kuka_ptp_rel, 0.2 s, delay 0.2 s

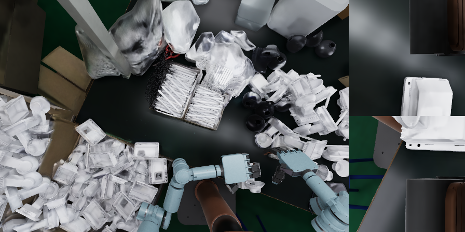R joints 144 -89 32 114 22 -115 -116, 315 -191 221, -76 8 -64, -60 28 75, 124, tips -77 -50 122, -116 -189 104, -91 -203 100, -14 -81 62, 5 -92 53. L joints -104 -99 -76 88 -74 -70 -109, 306 -24 219, -17 0 -99, 48 -87 -8, 106, tips -78 60 117, -101 178 110, -76 189 107, -12 82 61, 8 92 53. Camera 499 264 1082, 7 0 -100, 1 -100 0

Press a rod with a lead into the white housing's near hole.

R: PTP_REL {A1 0.16, A2 -4.34, A3 -3.22, A4 -9.34, A5 -1.44, A6 5.48, A7 2.38}
R: GRIP(124.0)
L: PTP_REL {A1 2.03, A2 4.04, A3 -5.70, A4 4.11, A5 -5.88, A6 -0.07, A7 3.10}
L: GRIP(103.3)
